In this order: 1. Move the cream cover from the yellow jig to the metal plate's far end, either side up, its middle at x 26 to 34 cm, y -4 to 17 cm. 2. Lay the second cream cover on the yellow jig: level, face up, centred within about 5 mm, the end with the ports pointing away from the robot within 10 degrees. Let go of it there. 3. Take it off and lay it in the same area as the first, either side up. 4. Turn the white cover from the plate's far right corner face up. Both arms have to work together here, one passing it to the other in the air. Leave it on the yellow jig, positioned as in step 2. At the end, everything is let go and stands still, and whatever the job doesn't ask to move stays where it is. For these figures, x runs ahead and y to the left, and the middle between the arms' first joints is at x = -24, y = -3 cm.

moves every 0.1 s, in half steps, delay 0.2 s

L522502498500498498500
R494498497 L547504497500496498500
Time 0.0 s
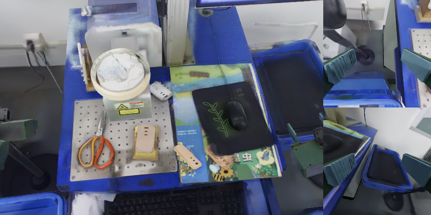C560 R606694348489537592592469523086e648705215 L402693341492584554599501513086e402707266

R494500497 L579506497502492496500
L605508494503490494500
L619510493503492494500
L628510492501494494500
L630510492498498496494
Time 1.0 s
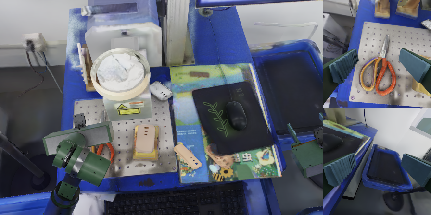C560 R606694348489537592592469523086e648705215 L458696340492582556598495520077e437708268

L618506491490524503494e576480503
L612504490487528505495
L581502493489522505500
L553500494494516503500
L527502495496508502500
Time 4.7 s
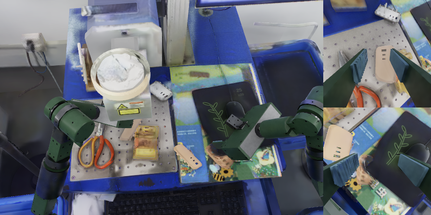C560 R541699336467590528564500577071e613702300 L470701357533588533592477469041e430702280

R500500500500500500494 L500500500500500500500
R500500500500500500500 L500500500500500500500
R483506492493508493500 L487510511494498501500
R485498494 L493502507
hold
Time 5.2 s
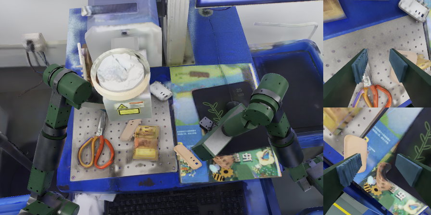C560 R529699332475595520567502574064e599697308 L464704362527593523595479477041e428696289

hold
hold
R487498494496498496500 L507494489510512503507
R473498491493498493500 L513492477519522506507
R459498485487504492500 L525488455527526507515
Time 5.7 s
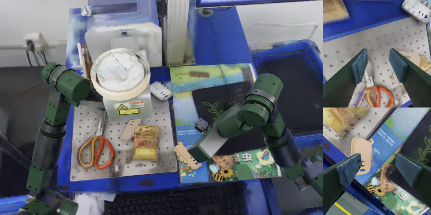C560 R530699332477596518568502574064e595695309 L465703361527593526594480472045e427696288

R454500481481510490500e455464527 L537484436533528510513e467534456
R462500484483510492500e473464529 L540486428523510509500e486528464
R477500491489510493500 L538488428511490507500
R489500495494506497500 L532490447505488507500
R496500498 L522494466502490504500
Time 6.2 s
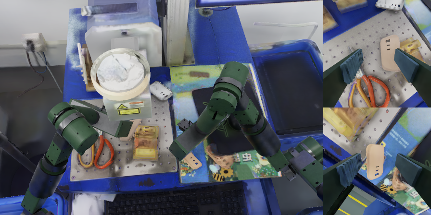C560 R520700328485599507574507567064e586689313 L474699345523588542591496458060e424702280

Re514488518 L510496483
Re514486520 L502498496e492498503
Le487498505
hold
hold
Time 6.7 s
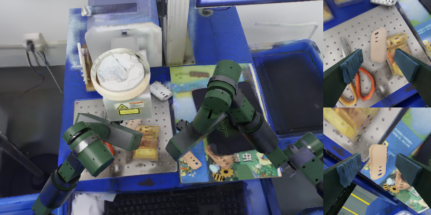C560 R519700328485599506574507567064e586688314 L476698340520588543593498462060e428703279

hold
L502516504
L503530508502502500500
L501532508
L501532508
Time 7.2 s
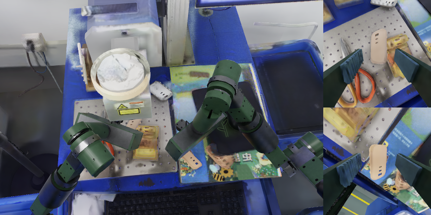C560 R519699328485599506574507567064e586687315 L477700342521587544592498462060e426704278

L487518513498506500500
L472504515496512500500e456490513
L472500517498520502500e447484520
L476500519498526502500
L480500518498526502500
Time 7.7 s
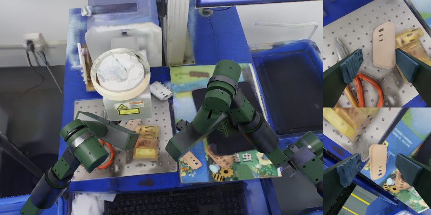C560 R519699328485599506574507567064e586687315 L473705345524588540588497452060e418704277

L480498516498526502500
L489498509500514500500
L498500504
hold
hold
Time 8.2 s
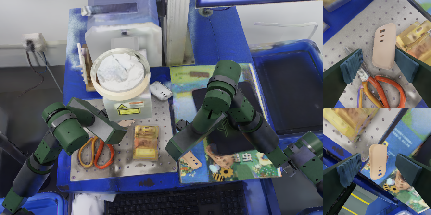C560 R519699328485599506574507567064e586687315 L469705348530589535579498439060e410701281

hold
R500522500497500492500 L508516501497508506500
R500546498494500483500 L516534502494518513500
R502552498492500481500 L514530502497514510500
R502552498492498481500e503488512 L508518503500506504500
R500536498495498487494e508484519 L502510500
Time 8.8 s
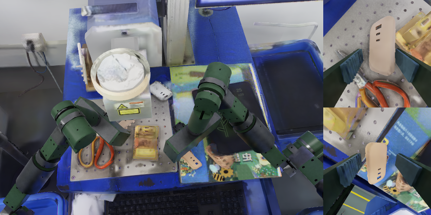C560 R520707328495600502574502567064e586687315 L472710348527591530574501432060e410700282

R502518502499500492494
R502508502
hold
hold
hold
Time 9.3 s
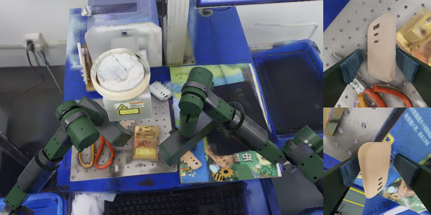C560 R520712327502600499574499568059e586686317 L472711349527591530573501431060e410700282

L500500500500500500482
L500502500500500500482
L500502500500500500489
L500500500500500500493
L500500500500500500493
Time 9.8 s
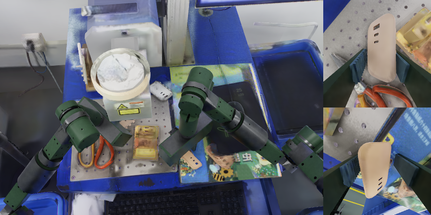C560 R520712327502600499574499568059e586685317 L472711349527591530573501431041e410700282

L500500500500500500493
L500500500500500500485
L500500500500500500485
L500500500500500500485
hold
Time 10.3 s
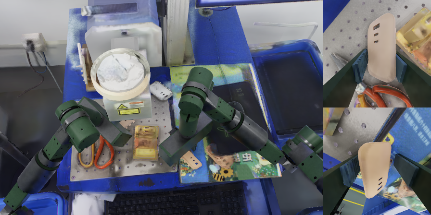C560 R520712327502600499574499568059e586685317 L472711349527591530573501431040e410699283

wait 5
L500476502506500501490
L500454502512500501490
L489462523508508503490
Re511488513 L479476544504516502490
R500500500500500500483e514486518 L465486564498524504490
R500500500500500500484 L457496576493530505490
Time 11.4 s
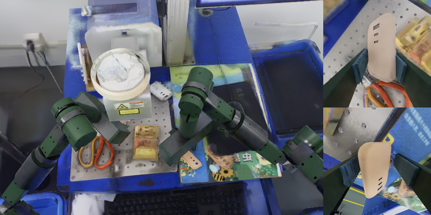C560 R520712327502600500574498567058e586685317 L470704353528590534568506427040e408696286

R500500500500500500490 L463512560494522503490
R500500500500500500493 L473526539494514501490
R498500498500500500493 L487530523498506500490
R500500500500500500494e512484517 L492532513
R500500500500500500488e512486515 L495518506500500500521
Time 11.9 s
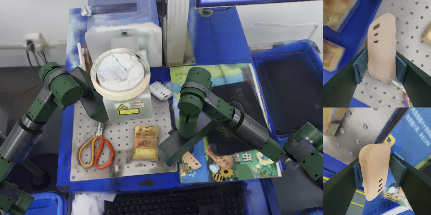C560 R519712327502600500574499568036e587684319 L462708367530592524553504416039e401688293

R502500502500500500488 L498506500500500500521
R500500500498500502489 L500500500500500500510
R500500500500500500489
R500500500500500500489
hold
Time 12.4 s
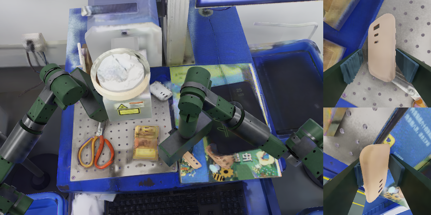C560 R519712327502600499574499568036e588682320 L462711367530592524553504416059e400689292

hold
hold
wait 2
R500476500 L496480496
R500450500 L493460493
R496444502500492502490 L489446493502496496500
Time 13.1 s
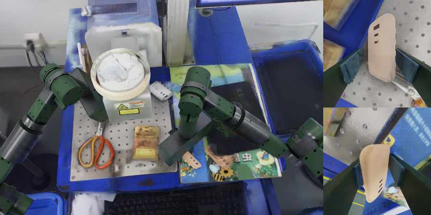C560 R520711328502600499574499567036e588681321 L461710367530592523553504416059e400689292

R490446501498482504490 L485438488503490492500
R477466504497456510490 L486456484504476478500
R467484504500434514490e513470526 L488476485506464466500
R463490508506418515490e515470526 L483482474503458458500
R461492510510404515490 L480478466501454454500
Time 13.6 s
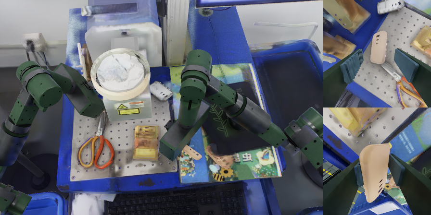C560 R515700328495600498548504588036e586673326 L458697364540586533568497426059e399691288

R461494510513402513490 L485484472500466466500
R461494510515404512490 L490490479499480476500
R461494508517404512490e489502495 L497496488499492488500
R461496508519402512490e483516486 L498502496
R461500506519402510490
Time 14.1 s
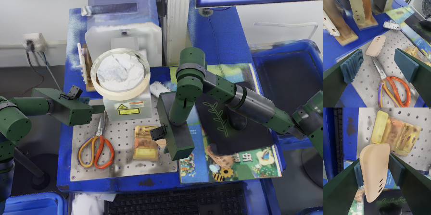C560 R505698331483599501455492589036e589666331 L454692357551572546581476447059e401703274

R461498508519404510490
R463498508519408510490e491504495
R465498506517412510490e483516486
R474500501511438507490
R484500502507460507490
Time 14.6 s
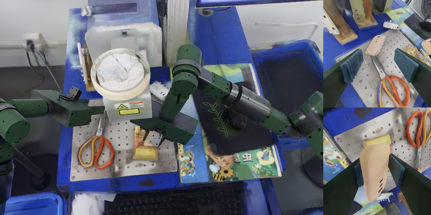C560 R495698333474597498404475514036e587667330 L454692357552572546581476447059e402703273

R492498501504480502490e489514489
Re487516487
hold
hold
hold
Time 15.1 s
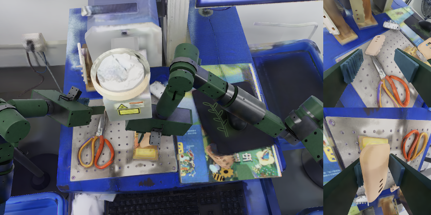C560 R492698333472596497404472497036e585670328 L454692357552572546581476447059e402703273

R498522498502500504490
R494542497501500508490
R498538498e502554464
R502526500502502504490e492550461
R498512496
hold
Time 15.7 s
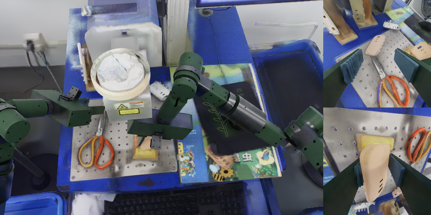C560 R492705333468595498405468497036e586676324 L454692357552572546581476447059e402703273

hold
hold
R498498500496498500490
R498498500494496497490
R498500500498498500514
R498502498498500500507e482520478
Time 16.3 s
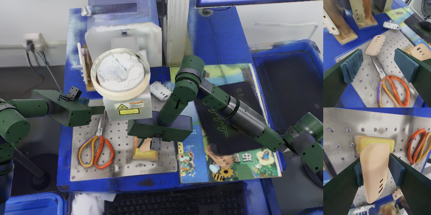C560 R491705333468595496405468497036e585679322 L454692357552572546581476447059e402703273

R498502500498500500504e477524473
R496502498
R500502500500500500506
R500502500500500500505
R506480501494500499500e483502492
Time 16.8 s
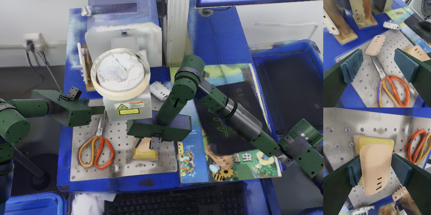C560 R491706333468594496406467497051e582681319 L454692357552572546581476447059e402703273

R514456500490500499500e476492497
R512460501500502498506
R509470505512502497506
R505486507533504494505
R503498510551506492500
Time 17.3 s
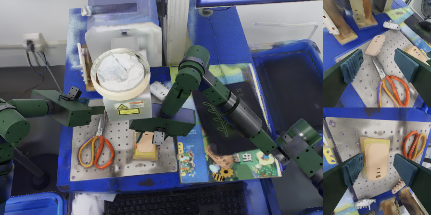C560 R494698333469595496405469498058e579680319 L454692357552572546581476447059e402703273

R501502512560508489500e483506490
R498502514564510485500e470506483
R491500507557508480506
R487498509547510475506
R485496504527506477500e439492473
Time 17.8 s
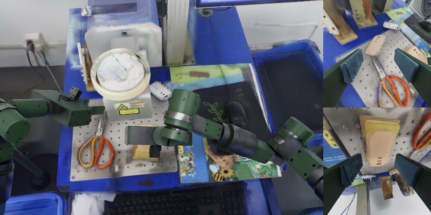C560 R494698336484586548401485493066e574679318 L454692357552572546581476447059e402703273

R486494500510504479500e446504464
R490498497503504490500
R496498498
hold
hold
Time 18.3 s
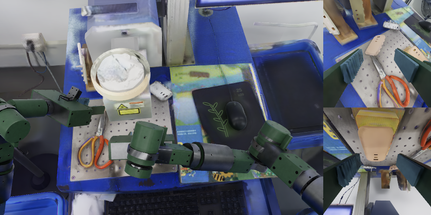C560 R491697336497580559400500496067e564677313 L454692357552572546581476447059e402703273

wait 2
R502516502500502500500
R503532506500506500500
R502532504e500538466
R500526500500504500500e497542457
R500522496500506500494
R500516498500502500494
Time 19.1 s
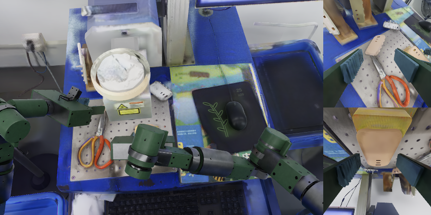C560 R492704338500580560400501500067e564681310 L454692357552572546581476447059e402703273

R500508500500500500476
R500502500500500500478e498512486
R500500500500500500489e498512486
R500500498500502502489
R500500500500500500489
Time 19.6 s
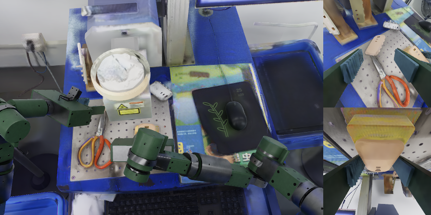C560 R492705338501580560400501500052e564684306 L454692357552572546581476447059e402703273

hold
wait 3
R500480500
R500458500
R499460508499498508490
R500468516498496514490e510512497
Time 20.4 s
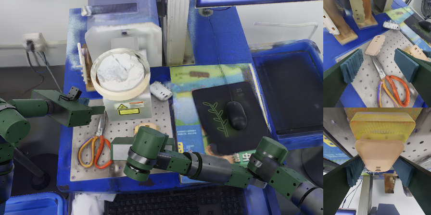C560 R492701338501580560400501501052e565685306 L454692357552572546581476447059e402703273

R502486534498488522490e541530497
R499502546494484532490
R499514562485480524490
R494518572478474516490
R490518567475478507490
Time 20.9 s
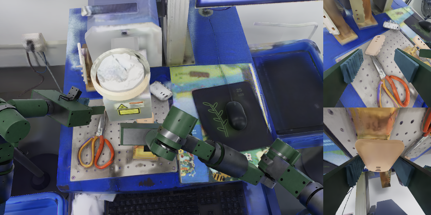C560 R491698347476581553403480488052e572687308 L454692357552572546581476447059e402703273

R489518563472482499490
R491530547480488498490
R494540536490494499490
R496536520
R499524510
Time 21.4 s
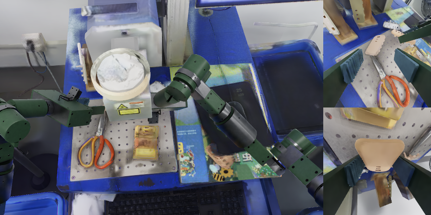C560 R488705363468589533406474478052e578685314 L454692357552572546581476447059e402703273

R500512504500500500514e497510488
R500504500500500500514e495508489
R502502500500500500505
hold
hold
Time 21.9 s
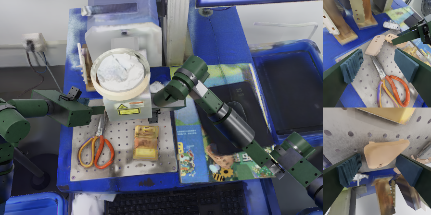C560 R488709364468589532406475478065e577686313 L454692357552572546581476447059e402703273

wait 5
R504480496
R509460491
R515454490497512508500
R521454488494522513500
R530470487489542523500
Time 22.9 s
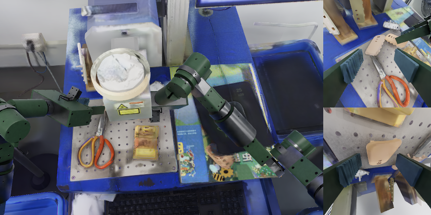C560 R490702362467589533406472481065e578687312 L454692357552572546581476447059e402703273

R536484488484562534500
R539492490477570540500
R541494493473574541500
R536498498469576541500
R530498503467576541500
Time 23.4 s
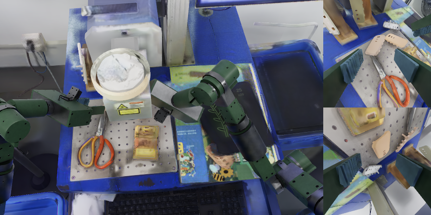C560 R500696360460583539426446540065e577694302 L454692357552572546581476447059e402703273

R525500513465574538500
R520500516462574538500e477504475
R515502524460574536505e477492493
R511504531458574532505
R504506539456574529500
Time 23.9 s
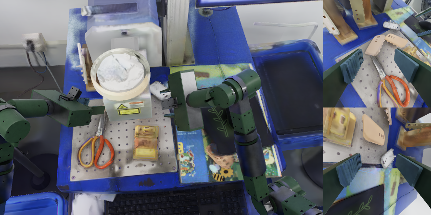C560 R507696364460582540498455589069e569697292 L454692357552572546581476447059e402703273

R497508544455574525500e465464524
R493510547458570519500e481456546
R492508551462566514500
R492506539473548509500
R491502525481528504500e504472539
